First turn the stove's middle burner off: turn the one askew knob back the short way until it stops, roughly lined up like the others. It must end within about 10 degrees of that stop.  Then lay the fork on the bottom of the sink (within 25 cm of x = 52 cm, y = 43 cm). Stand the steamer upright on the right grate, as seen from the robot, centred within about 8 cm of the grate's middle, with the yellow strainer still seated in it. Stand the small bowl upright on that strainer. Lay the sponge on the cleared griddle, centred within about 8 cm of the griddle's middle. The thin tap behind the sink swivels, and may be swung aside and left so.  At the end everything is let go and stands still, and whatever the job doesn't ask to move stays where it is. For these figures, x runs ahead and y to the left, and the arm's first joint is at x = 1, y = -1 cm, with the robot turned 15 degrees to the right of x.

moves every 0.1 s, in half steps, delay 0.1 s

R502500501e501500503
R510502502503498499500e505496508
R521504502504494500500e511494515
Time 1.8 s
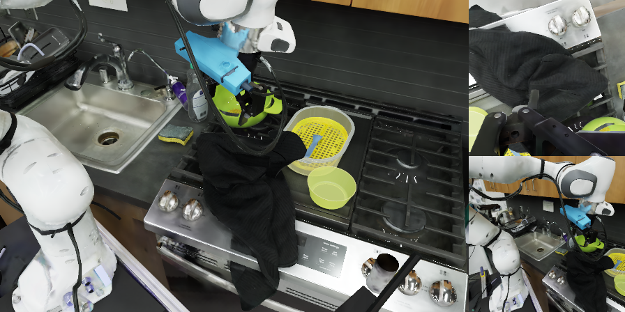C542 R497612407482598513427478565088e403533343

R535508503507488498500e520488527
R552510503510484497500e528484539
R571512504512482496500e538482551
R587514502515478495500e550480560
R601520498516476493500e562480567
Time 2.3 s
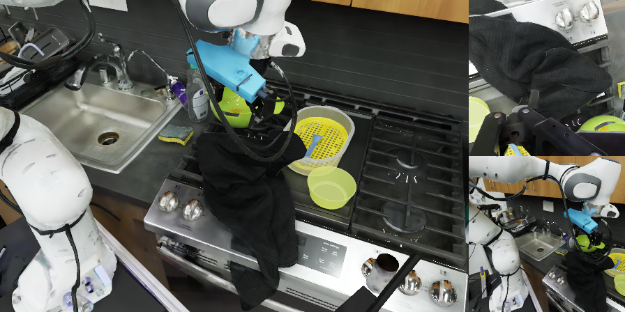C542 R504615407483597516421477557088e407532347

R612526492517474489500e571480570
R624532486518472488500e581484572
R631540478518470488500e591488574
R638546470517468485500e601494571
R644554461515466482500e609500568
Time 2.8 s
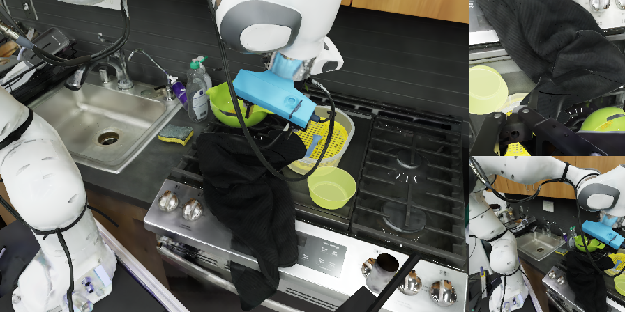C542 R523621403487596524411478541088e418529358

R647560452512466479500e615508564
R647568441511466478500e620514557
R644572431509466476500e621522549
R641578424508466475500e622530541
R635582417505468476500e621536532
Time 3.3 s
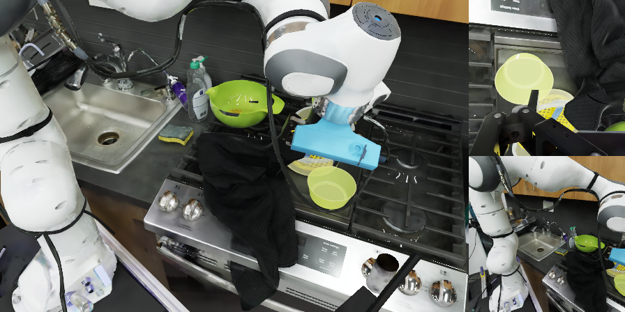C542 R547634391496596528403489521088e436531366

R627584410503468475500e619542525
R618586406501470475500e614546516
R610586405500470477500e608548510
R596582406500472478500e599550504
R587576409497474480500e591550499
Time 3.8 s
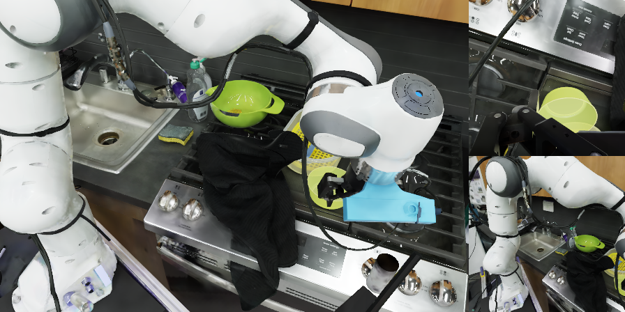C542 R565652371504596528400504501088e455538369

R577570416496478481500e579548494
R567562427498480484500e568544492
R555550440499484485500e557538492
R548538454499486487500e543532493
R537524471500490489500e532524495
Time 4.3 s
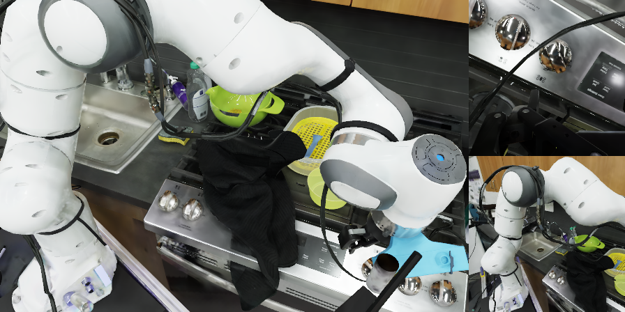C542 R573663358508596527401511492088e464544368

R529510486500494494500e520516497
R523500496502496494500
R521496502
R519496501
R516496502
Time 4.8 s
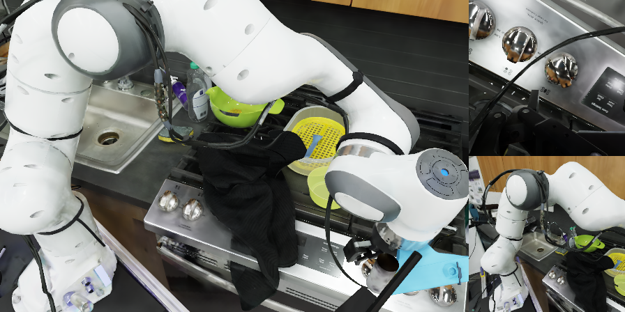C542 R575665356509596526401513489088e467546368

R515498501
R513498501
R509500499
R504500500
hold
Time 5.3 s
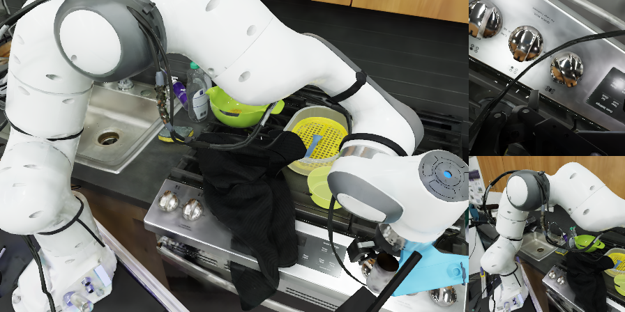C542 R576664356511596527402514489088e468546368

hold
hold
hold
R502522507497490497467
R503544514496478494467
R505562519495472492471
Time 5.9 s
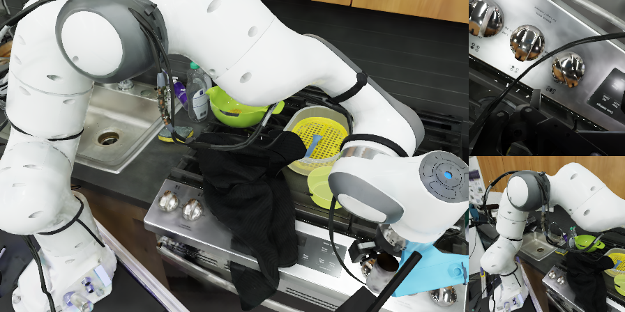C542 R577666357511596527402516485075e469547368

R506568517495472492481
R505562515497474492490
R503550510496478494500
R505532504498484495500
R506522502498488495500
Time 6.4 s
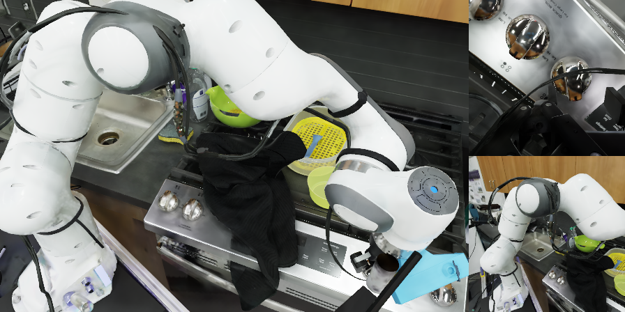C542 R577677361510596527407519469056e473551369

R507518503498490495500
R505516504500490496500
R505516504499492497500
R505516504499492497500
R505518504497492497500
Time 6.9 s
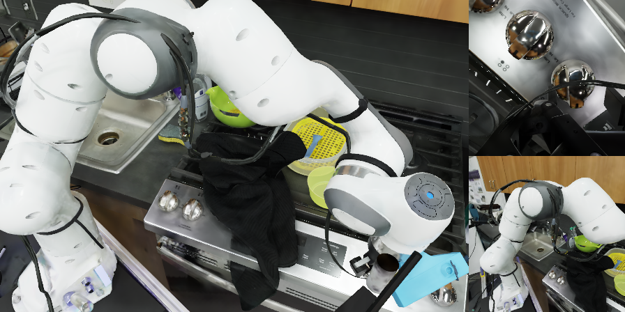C542 R578680362510596527409520463056e475553369

R505516504497492497500
R504512501499494497500
R503506499e502502490
R503502499
hold
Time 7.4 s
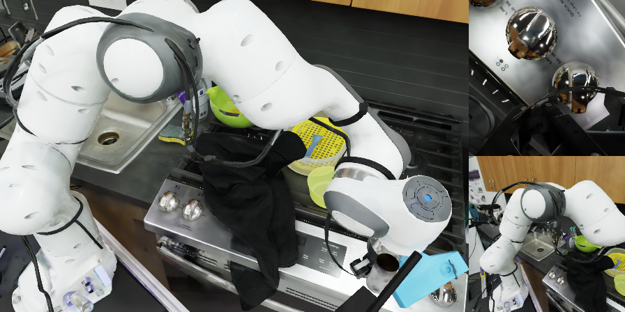C542 R578682362511596528411521461056e476554369

R500500496
hold
hold
hold
hold
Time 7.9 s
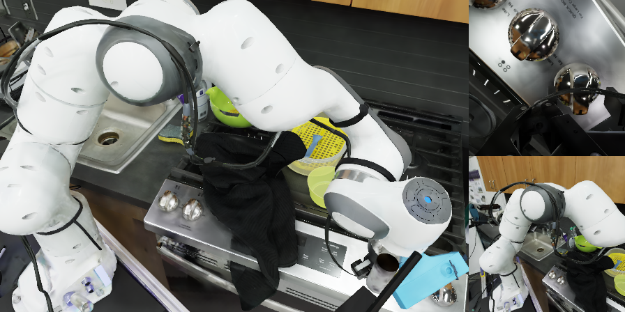C542 R579682362511596527411522460056e476554368

R498500499499500502460
R498498499499502502460
R498498499499502502460
R500498500500502500460
R499498502500502500467
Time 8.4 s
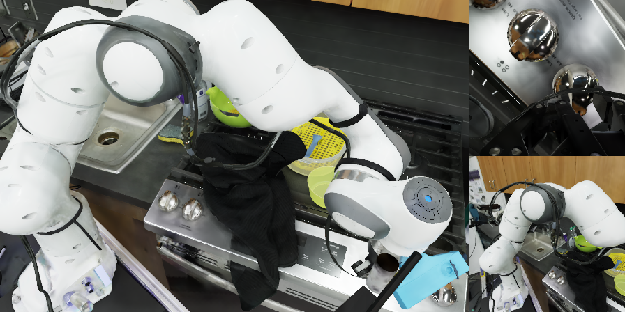C542 R578682362511596527411521459024e476554368

R499498502500502500476
R496500499501502503482
R496500500501502503482
R496500500501502503482
R496500500
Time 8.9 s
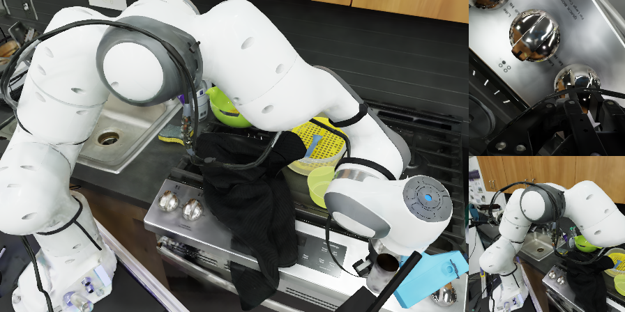C542 R579682362511596527411522460018e476554368

R496500500
R496500500
R496500500
R496500500503522508490
R496500500506546513490
R496500500508564518490
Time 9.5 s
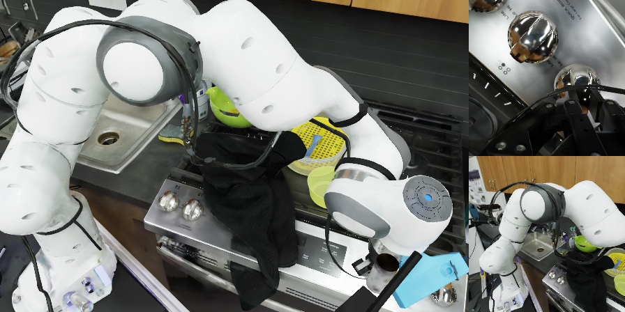C542 R579682362511596527407520468018e476554368

R496500500509572521490
R496500500511576521490
R494500500510578523490
R494500500510578523490
R494500500510578523490
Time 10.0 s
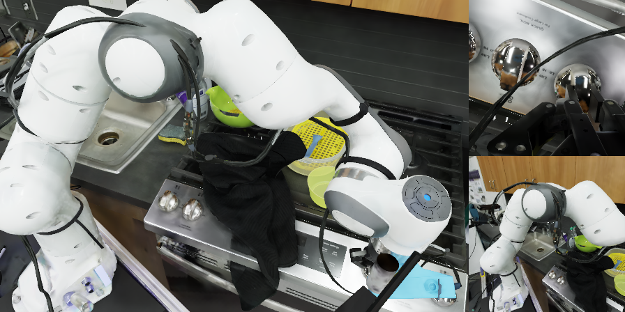C542 R579682362511596526401507515018e476554370

R494500500510564519490
R492500499509550516490
R492500499506536511490
R492500499505526508490
R491500501504516506490
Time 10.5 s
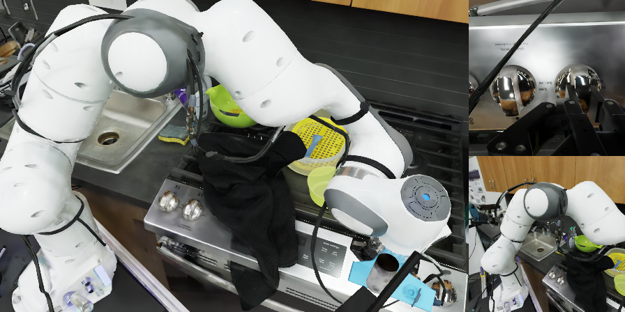C542 R579682362511596526411498546018e476554371

R491500501503510503490
R491500501503504503490
R491500501
R491500501
R491500501
R491500501
R491500501
R491500501503502503528
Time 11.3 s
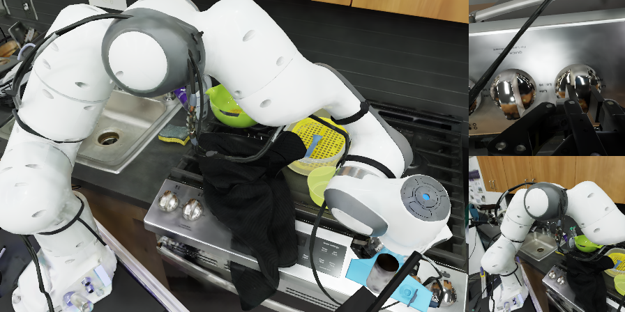C542 R579682362511596526412497548018e476554372

R491500501503502503528
R491500501503502503527
R500498500501502498518
R505498504500502496510
R506500507
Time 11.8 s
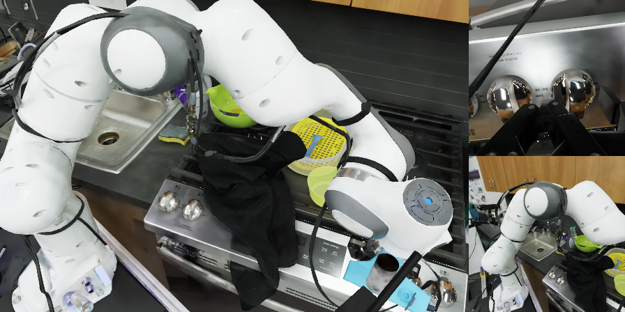C542 R578682361510596527413495549046e476554372

R503502503
hold
R502502494
R502502494
hold
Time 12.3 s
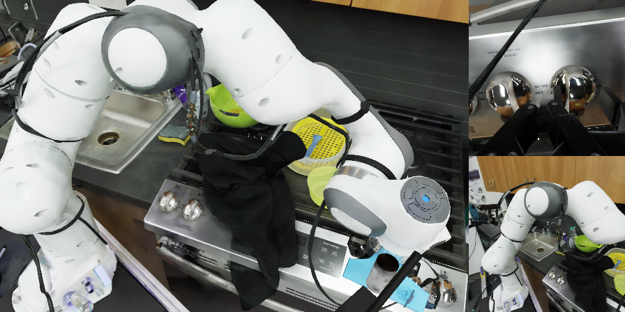C542 R578682362511596527413496550046e476554373

hold
R495450492
R488402482
R477372515500494500500
R460360553501492503500
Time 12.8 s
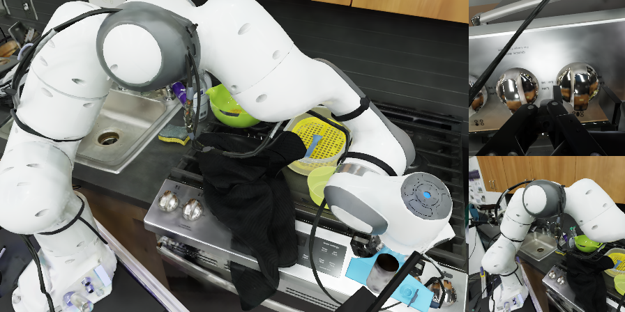C542 R580675360513596526413499549046e472551373

R448372600500492504500
R442392628498492506500
R443422624498494506500
R447444608498496506500
R455458590498498506500
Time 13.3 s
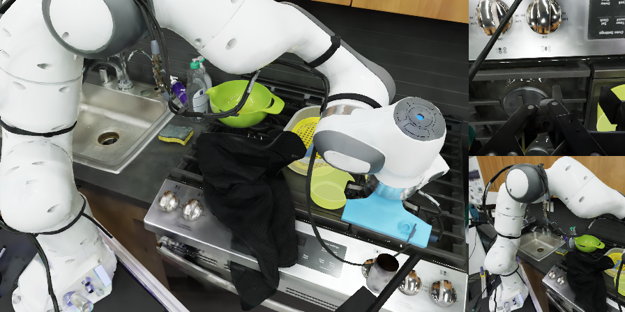C542 R574655382513595528410499543046e460541375

R465472557496500505500
R471474558494500504500
R473474565
R472472577495500502500
R477476566
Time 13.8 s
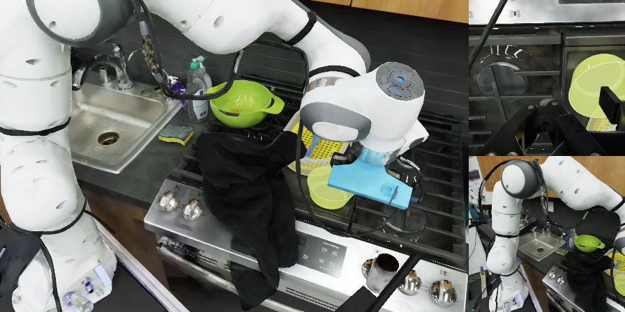C542 R570651396510595528409498541046e454538377

R476476568
R476476568
R475474576494502500500
R478478562
R477480566
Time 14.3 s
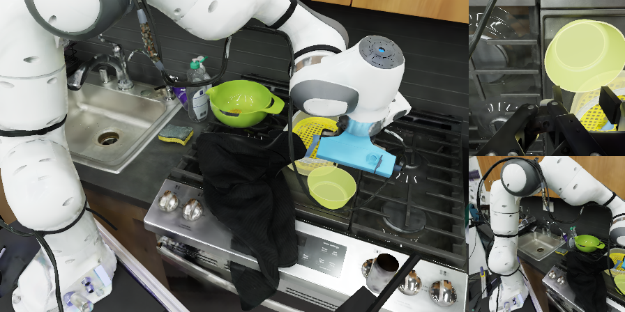C542 R566648411510596528408498540046e451537379

R474482567
R471482575
R476484562
R473490565
R470494561
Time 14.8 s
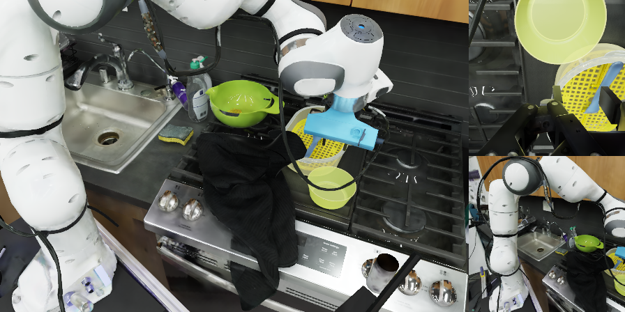C542 R562646426510596528408499540046e449536381

R468496561494502500500
R469496557
R479494537
R483496528
R486496520
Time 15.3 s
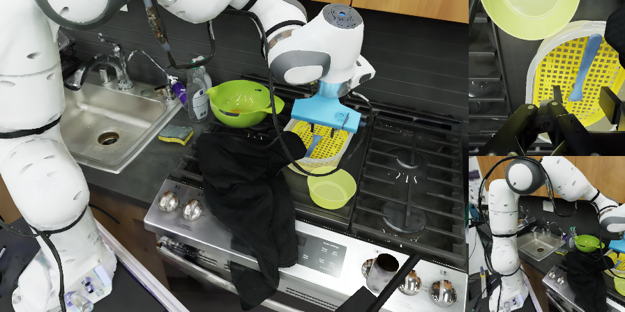C542 R557646437510596527408499539046e448536383

R486496518
R488496519
R490496515
R490496513
R491498512
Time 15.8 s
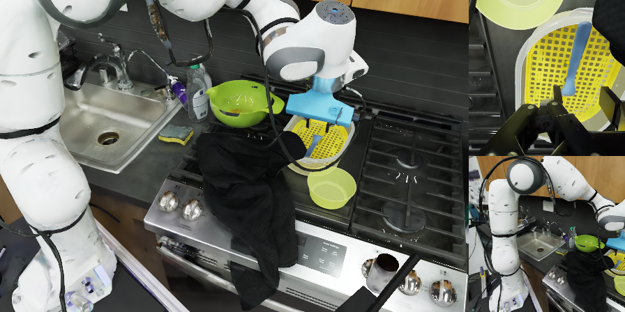C542 R555646442510596527408499539046e447536384

R493498512
R494498510
R496498505
hold
R500498496
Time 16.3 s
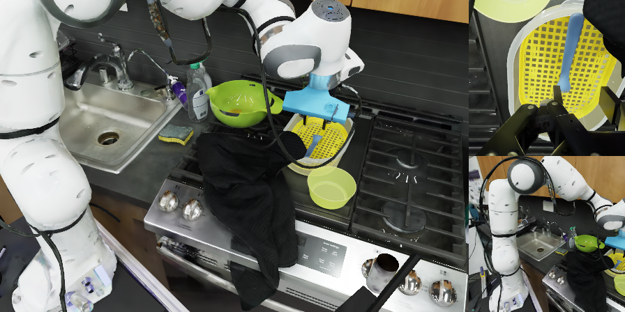C542 R554647444510596527408499539046e447536385

R502498494
R502496494
R501496496
R501496498
R501496498
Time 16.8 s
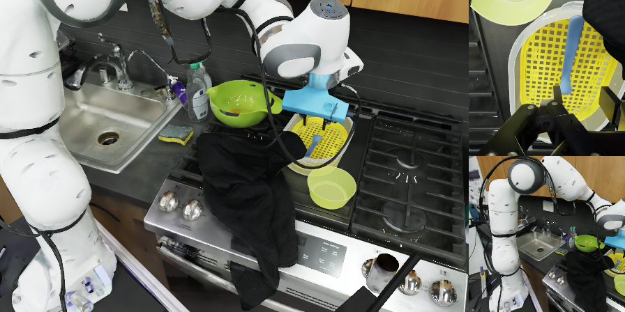C542 R554647444511596525408500540046e447536385

R501496498
R501496498
hold
hold
hold
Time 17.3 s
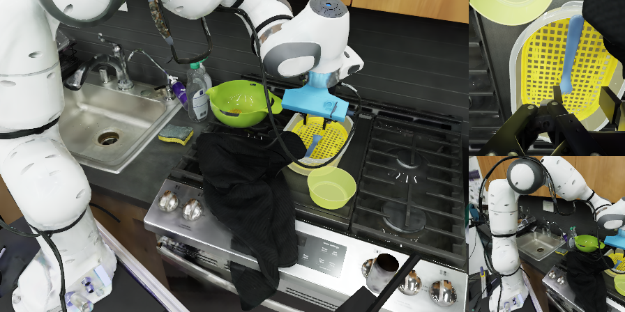C542 R554646444511596525409500541046e447536385

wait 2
R501532503494498504500
R502562505487498506500
R504586506484500509500
R507588509484500509500
R515580512484500507500
R518568514485500505500
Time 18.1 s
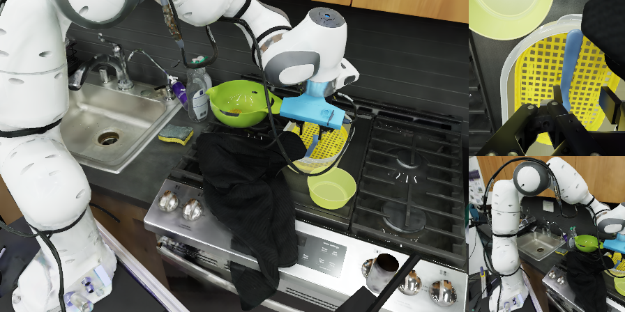C542 R552657443507598518408499540046e450539388

R520556516488502504500
R518548515490502505500
R516534513492500503500
R515530510492500503500
R514526508493500502500
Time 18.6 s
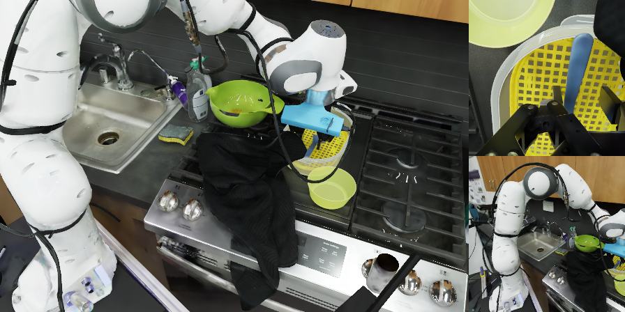C542 R554665444505599513408500540046e455543393

R512526507492500503500
R510524508492500503500
R510524508494500504500
R510526506494500504500
R510522506494500504500
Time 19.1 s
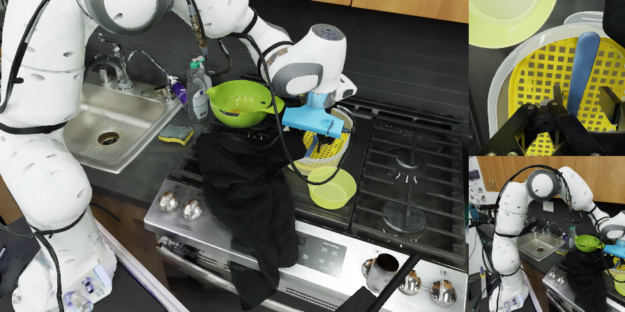C542 R554668445504599510408500540046e457544395

R509518505495500502500
R509512505
R509510505
R509508504
R509508504
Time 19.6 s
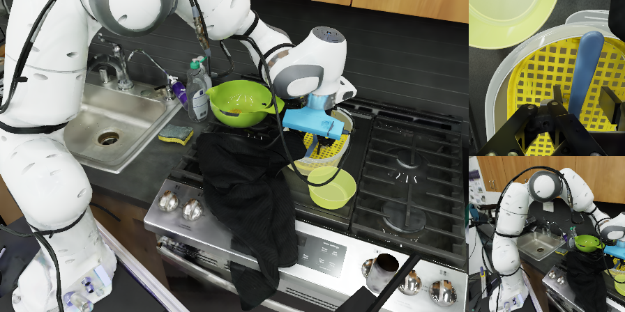C542 R554669445504599509408500540046e458546396

R507508503
R506506502
R502504501
hold
hold
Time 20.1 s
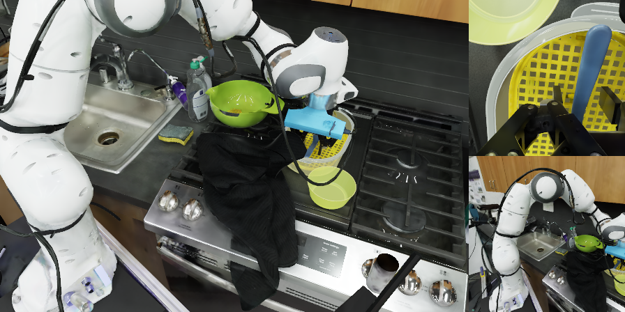C542 R555670446503600508408500540046e458547397

hold
hold
hold
hold
hold
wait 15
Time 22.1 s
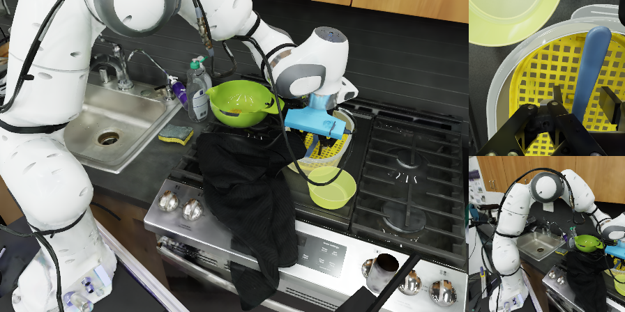C542 R555670445503600508408500540046e458547397

hold
R501500503500500500460
R501500503500500500460
R501500503500500500460
R502500501500500500467
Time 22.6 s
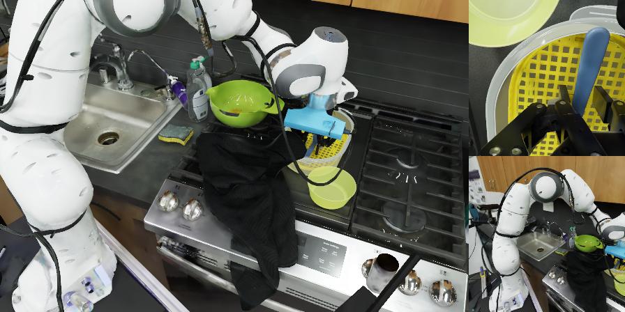C542 R555670445503600508408500540019e458546397

R502500501500500500477
R502500501500500500485
R502500501500500500485
R502500501500500500485
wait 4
R511456521513500494490
R520410542528500487490
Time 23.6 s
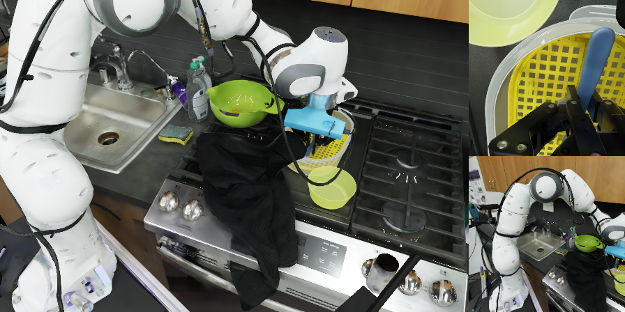C542 R555670446503600508408500540015e457545396

R524368548541500482490
R523344541547498479490
R512386518532498483490
R500436500520498488490
R494484493507498492490
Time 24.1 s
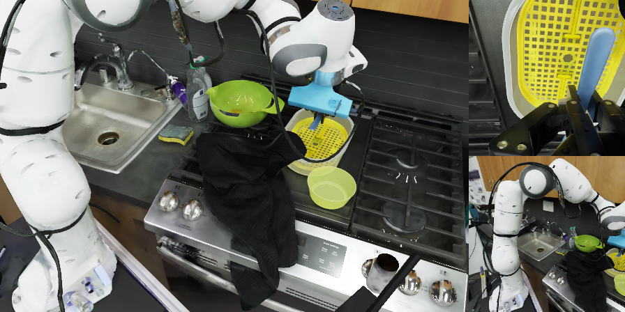C542 R559646454512595530409498542015e452540390

R495508496502498494490
R499514497
R503510497
R503506497
R503502497
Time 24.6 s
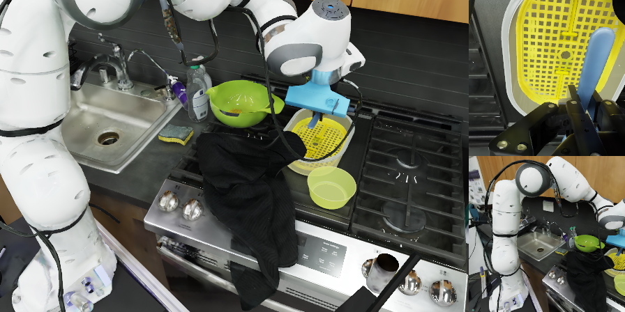C542 R558648453513594531409500541015e450539388

hold
hold
hold
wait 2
R475490514
R449480525
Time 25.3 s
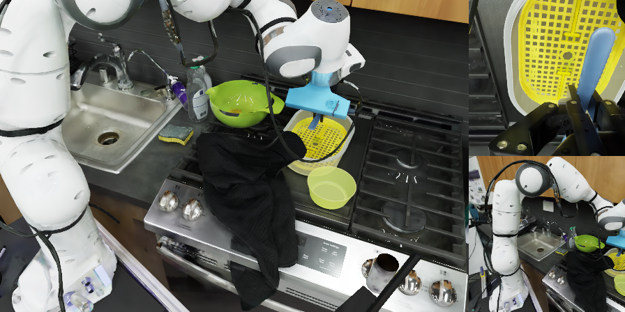C542 R558647453514594531409500540015e449538388

R426472536499502502490
R428472530
R423472528495504502490
R420474525493506502490
R415476527490506503490
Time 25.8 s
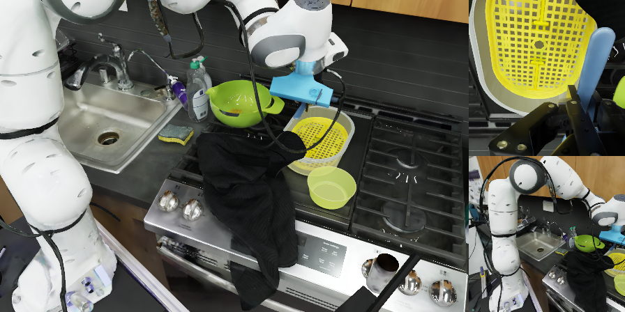C542 R545642461512594531408499540015e443535386

R427480523493506502490
R423484522493506502490
R418488518493506502490
R411492519494506500490
R425494516496506500490
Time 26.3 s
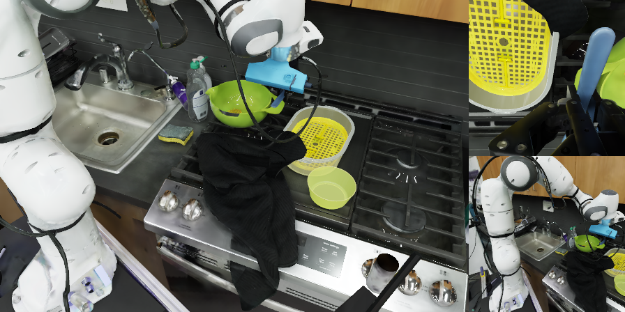C542 R532640467511595529408498540015e437533383

R423494515496506500490
R421494517494506500490
R413494520494506500490
R427494517494504498490
R423496517496504499490
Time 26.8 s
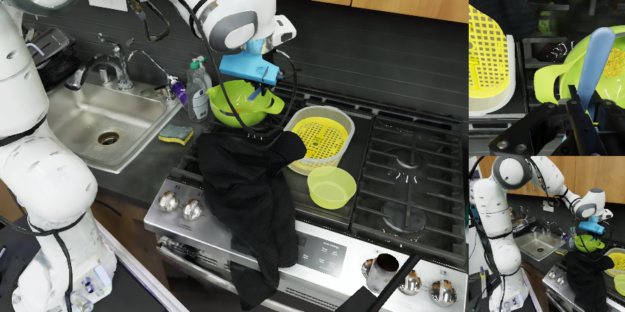C542 R516639473510595528408498540015e431531379

R423498515496504499490
R416500519494506500490
R430500516494506500490
R427500517496504499490
R424502518496504499490
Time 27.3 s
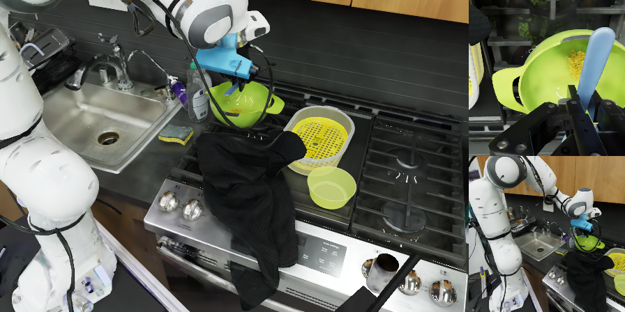C542 R503639478509596527408498540015e426530377

R417502520494504498490
R430502516494504498490
R427504517494504498490
R426506519496504499490
R419510522496504499490
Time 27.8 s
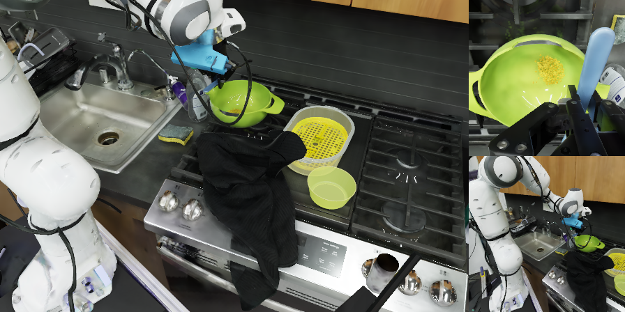C542 R486640483508596525408498539015e423529376

R433508517
R431512518494504498490
R431516518494504498490
R423520522494504498490
R436518520494504498490
